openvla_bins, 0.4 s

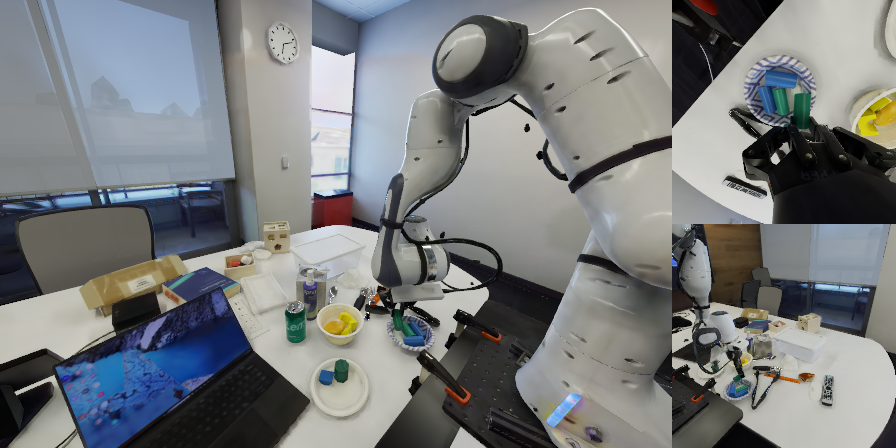R 199 288 760, 0 89 46, -100 4 -8, 29. Camera 612, 3 -94 -34

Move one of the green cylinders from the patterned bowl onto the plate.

129 128 129 128 129 128 2
